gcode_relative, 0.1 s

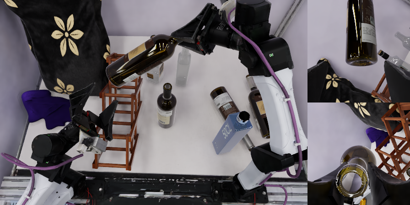R 337 -54 475, 57 76 -31, 12 -45 -89, 33. L 207 154 376, 53 -75 39, -15 -54 -83, 84. Camera -120 -7 981, 45 3 -89, 2 -100 -2

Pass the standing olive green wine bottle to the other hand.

T1 G91 G1 X0.0 Y0.0 Z0.0 A-0.1 B0.1 C0.0 S0.0
